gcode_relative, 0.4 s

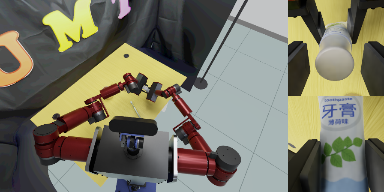R 575 -31 119, 53 43 -73, -84 30 -44, 32. L 558 2 178, 32 -38 -87, -79 39 -47, 42. Camera -141 -43 1209, 52 3 -85, 10 -99 2

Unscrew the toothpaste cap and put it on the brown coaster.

T1 G91 G1 X0.0 Y0.0 Z0.0 A0.0 B0.0 C0.0 S26.4
T2 G91 G1 X0.9 Y-1.8 Z-2.9 A0.0 B0.0 C0.0 S41.6
